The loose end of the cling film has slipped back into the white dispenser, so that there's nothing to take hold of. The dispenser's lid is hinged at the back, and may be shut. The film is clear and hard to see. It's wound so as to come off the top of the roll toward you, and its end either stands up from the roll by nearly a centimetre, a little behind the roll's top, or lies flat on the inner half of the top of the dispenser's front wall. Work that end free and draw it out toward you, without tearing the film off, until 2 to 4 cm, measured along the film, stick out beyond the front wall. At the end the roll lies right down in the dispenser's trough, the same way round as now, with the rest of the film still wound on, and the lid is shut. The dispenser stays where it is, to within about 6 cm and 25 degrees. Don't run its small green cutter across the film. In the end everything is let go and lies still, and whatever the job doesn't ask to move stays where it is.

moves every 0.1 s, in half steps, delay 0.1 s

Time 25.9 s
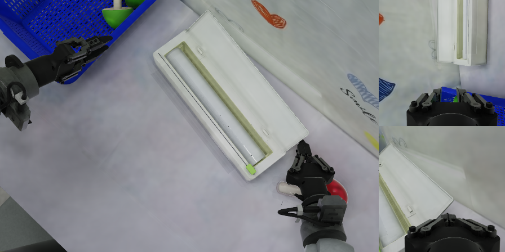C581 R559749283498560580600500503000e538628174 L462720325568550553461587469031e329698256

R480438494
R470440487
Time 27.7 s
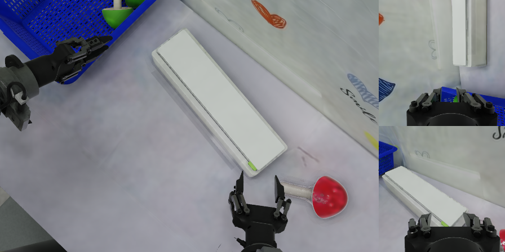C581 R533727261510564576599500487069e529617134 L462720325568550553461587469031e329698256

R494482492500510500516
R501490497
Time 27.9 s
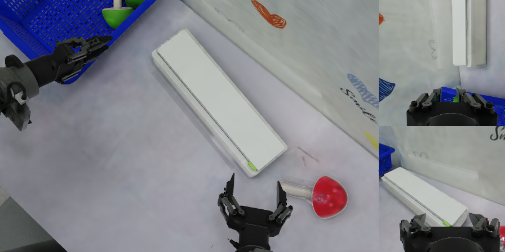C581 R532725260513565575599500483087e527617132 L462720325568550553461587469031e329698256

R506498499
R508498499
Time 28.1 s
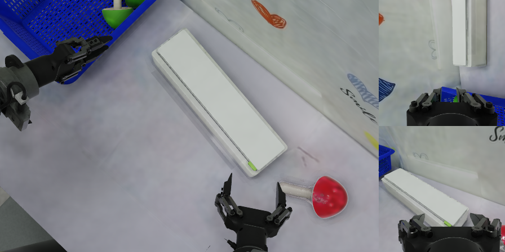C581 R531725259514565575598500482088e527618131 L462720325568550553461587469031e329698256

R508498499
R508498499
R506498499
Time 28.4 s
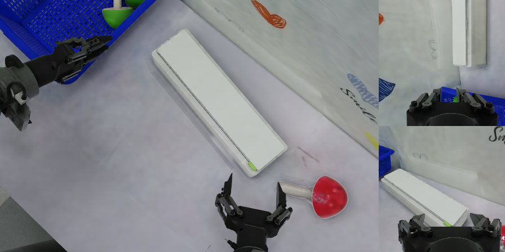C581 R532724259514565575598500482088e527618131 L462720325568550553461587469031e329698256

R506500499
R504500500
